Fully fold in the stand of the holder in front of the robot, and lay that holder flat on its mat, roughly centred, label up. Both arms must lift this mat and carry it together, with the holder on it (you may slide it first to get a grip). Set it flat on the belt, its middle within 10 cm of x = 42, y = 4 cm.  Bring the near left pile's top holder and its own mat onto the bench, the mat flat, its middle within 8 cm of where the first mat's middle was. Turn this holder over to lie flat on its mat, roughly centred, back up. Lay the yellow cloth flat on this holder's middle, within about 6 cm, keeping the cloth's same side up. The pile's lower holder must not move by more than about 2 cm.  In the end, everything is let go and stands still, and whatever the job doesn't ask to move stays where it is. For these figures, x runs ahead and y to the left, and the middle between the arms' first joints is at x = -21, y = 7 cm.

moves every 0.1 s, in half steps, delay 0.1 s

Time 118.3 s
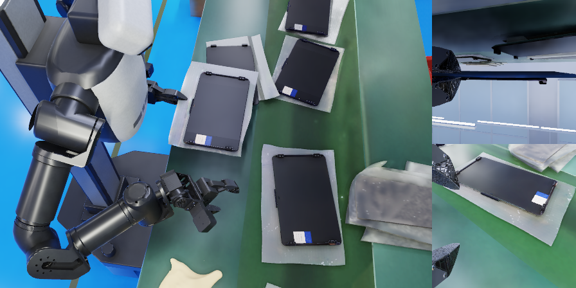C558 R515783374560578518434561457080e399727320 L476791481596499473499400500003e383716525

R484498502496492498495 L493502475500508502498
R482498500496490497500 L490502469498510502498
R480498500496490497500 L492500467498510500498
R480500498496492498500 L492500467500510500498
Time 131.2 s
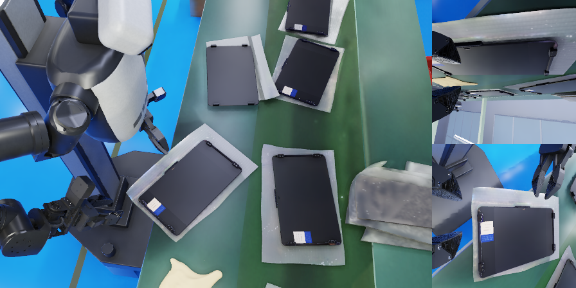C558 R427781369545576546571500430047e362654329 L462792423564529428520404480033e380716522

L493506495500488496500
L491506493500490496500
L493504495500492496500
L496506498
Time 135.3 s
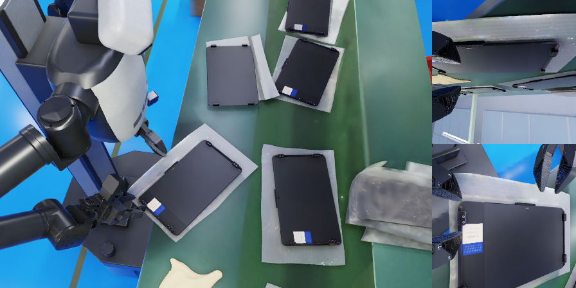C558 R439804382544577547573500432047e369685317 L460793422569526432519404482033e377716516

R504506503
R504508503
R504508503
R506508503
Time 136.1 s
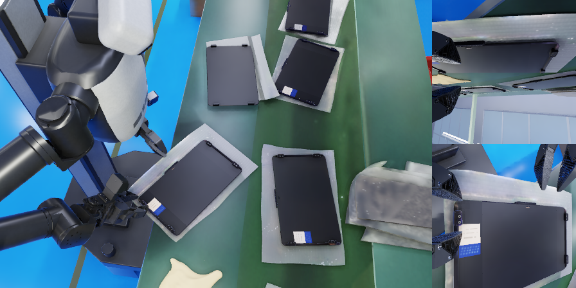C558 R441806384544576547573500432047e369690318 L460793422569526432519404482033e377716516

R504508503
R504504502
R502502502
hold
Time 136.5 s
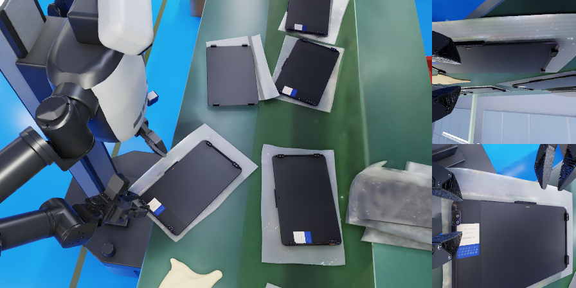C558 R442807384544576547573500432047e369691318 L460793422569526432519404482033e377716516

hold
hold
hold
R500500500500498500460
R500500500500498500460
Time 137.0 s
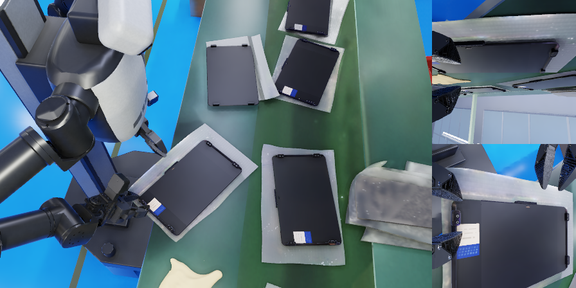C558 R442807385544577547573500432032e369691318 L460793422569526432519404482033e377716516

R500500500500500500463
R500500500500500500477
R500500500500500500476
R500500500500500500476
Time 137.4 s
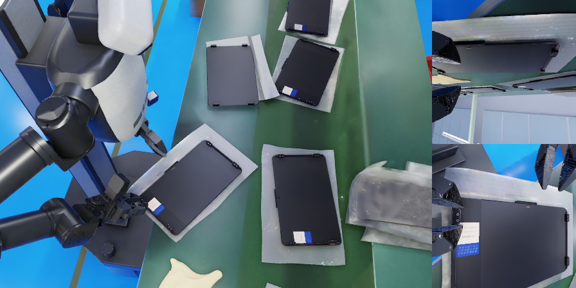C558 R442807384543577548573501432025e370690317 L460793422569526432519404482033e377716516

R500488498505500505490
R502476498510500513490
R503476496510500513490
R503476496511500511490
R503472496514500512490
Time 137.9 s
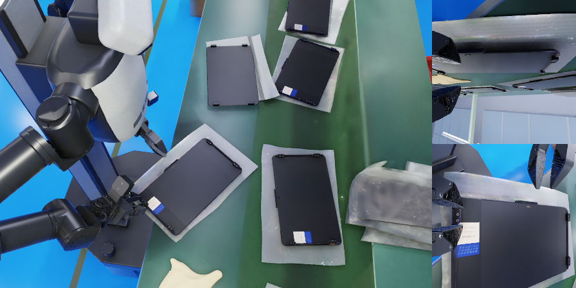C558 R442803384537576553573511432025e371688316 L460793422569526432519404482033e378716516

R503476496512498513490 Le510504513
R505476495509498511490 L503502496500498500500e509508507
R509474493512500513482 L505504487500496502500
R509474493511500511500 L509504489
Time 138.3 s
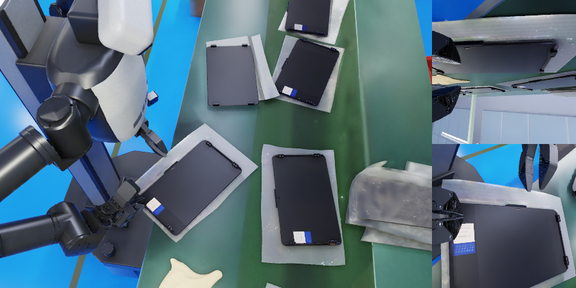C558 R443798383530574560571525434000e372686315 L461793421570527434519404482033e378717516

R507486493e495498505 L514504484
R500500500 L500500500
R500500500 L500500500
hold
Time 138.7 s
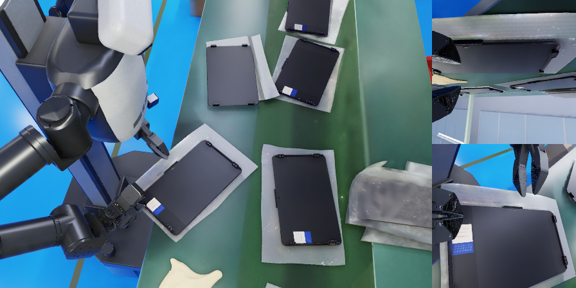C558 R443796383528573562571528435000e371686315 L461794420570527434520404482033e378718515

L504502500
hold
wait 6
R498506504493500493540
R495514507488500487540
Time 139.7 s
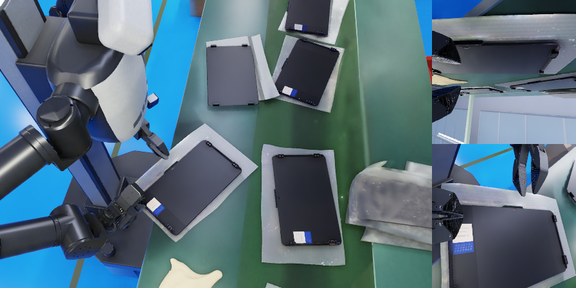C558 R444797382530574560571524434007e371686316 L462794420570527434520404482033e378718515

R489512509493500493536
R491512507493502493513
R494514503489502489500
R489514507491502491500
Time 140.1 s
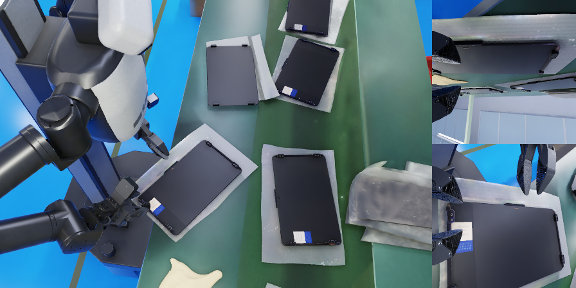C558 R443799384536576554573514433040e370686317 L462794420570527434520404482033e378718515

R493508505495500495500
R496510502496500497500
R500512500496500497500
R498512502496500497500
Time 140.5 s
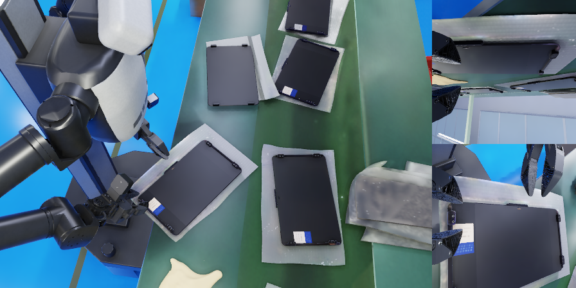C558 R442801385539576552573509432040e369686318 L462794420570527434520404482033e378718515

R498512500495500495500
R498510502495500495500
R498512500496502497500
R500510500496502497500
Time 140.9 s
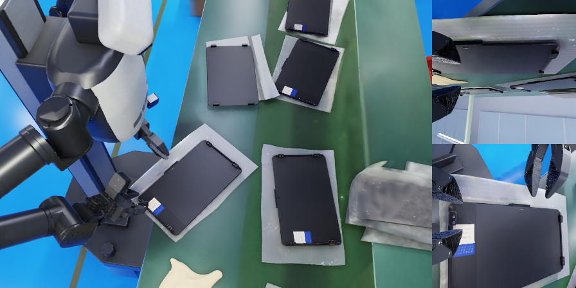C558 R442803385542576549573504432040e368688318 L462794420570527434520404482033e378718515

R500512498
R500512500
R502512498498500498500
R502510498496500497500
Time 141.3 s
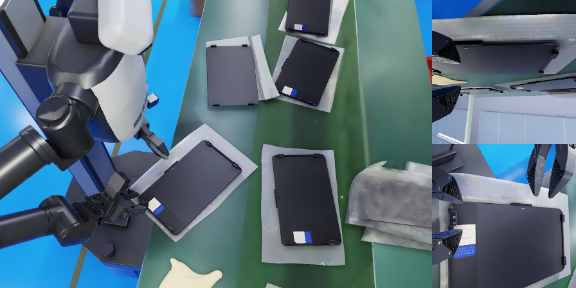C558 R442804385542577548573503432040e368689319 L462794420570527434520404482033e378718515

R502510500e491510509
R502510500498500498500e491512511
R500508498
R500506498
